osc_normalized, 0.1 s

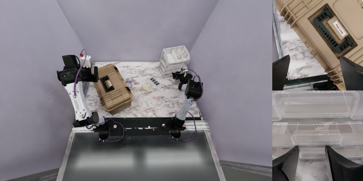R 535 -401 87, 97 25 -7, 25 -97 -1, 45. L 269 339 371, 70 -12 -71, -17 -99 0, 86. Camera -173 42 953, 49 -2 -87, -2 -100 1

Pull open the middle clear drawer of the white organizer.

[0.015, 0.004, -0.001, 0.000, 0.000, -0.006, -0.05, 0.000, 0.000, 0.000, 0.000, 0.000, 0.000, -1.00]
